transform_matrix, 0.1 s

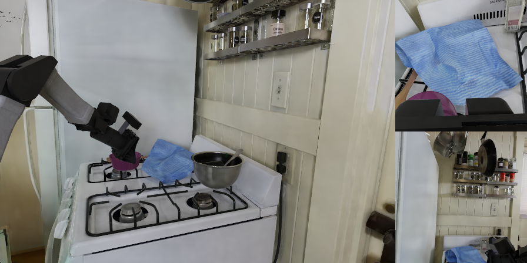R 468 277 93, 84 11 -53, -4 -97 -26, 3. Camera 83 -547 380, 63 75 -18, 77 -64 4
matrix: 0.539 -0.037 0.842 0.468 -0.236 -0.966 0.108 0.277 0.809 -0.257 -0.529 0.093; gripper: 0.003

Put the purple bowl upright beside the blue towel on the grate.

matrix: 0.547 -0.034 0.837 0.465 -0.230 -0.967 0.111 0.278 0.805 -0.253 -0.537 0.089; gripper: 0.000
